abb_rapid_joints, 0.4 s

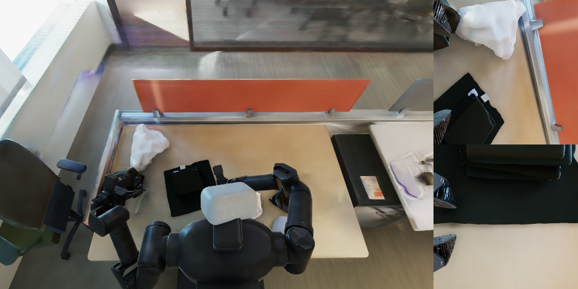R joints 106 -160 -66 -90 -124 8 -50, 429 16 17, 35 13 -93, 28 -96 -3, 35. L joints 11 16 45 -132 -17 55 -81, 383 440 258, 76 -32 -57, -40 -92 -1, 92. Camera -134 37 1366, 55 -1 -83, -1 -100 1
T_ROB_R: MoveAbsJ [106.4,-160.4,-66.1,-89.9,-124.4,8.2,-50.0], vmax, fine, tool0;
T_ROB_R: g_MoveTo 34.9;
T_ROB_L: MoveAbsJ [11.3,16.0,45.2,-132.5,-17.2,54.7,-81.1], vmax, fine, tool0;
T_ROB_L: g_MoveTo 92.4;

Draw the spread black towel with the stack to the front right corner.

T_ROB_R: MoveAbsJ [106.5,-160.5,-66.1,-89.5,-124.5,8.5,-49.4], vmax, fine, tool0;
T_ROB_R: g_MoveTo 0.0;
